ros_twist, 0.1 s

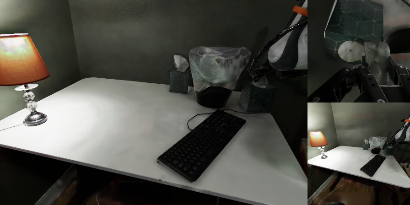R 287 -436 178, 31 -52 -79, 77 63 -11, 35. Camera 317 500 451, 43 -79 -43, -88 -47 0

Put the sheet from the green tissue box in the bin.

twist: {linear: {x: 0.001, y: 0.139, z: 0.029}, angular: {x: 0.16, y: 0.01, z: 0.19}}
gripper: {position: 0.000}
